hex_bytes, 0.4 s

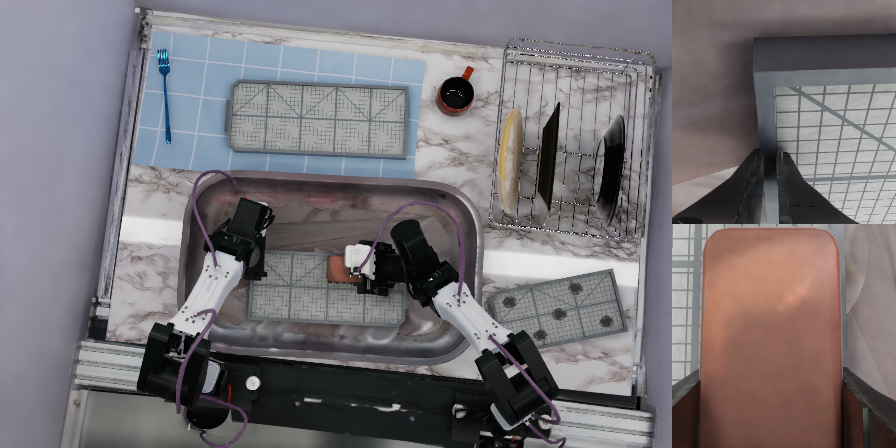R 39 1461 107, -83 55 4, 5 0 100, 53. L -180 1478 105, 3 100 6, 100 -3 -5, 7. Camera 1505, 0 99 14, 100 0 0

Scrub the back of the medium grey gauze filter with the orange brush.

87B7938757F17F9803DE2800800800800800800FFF
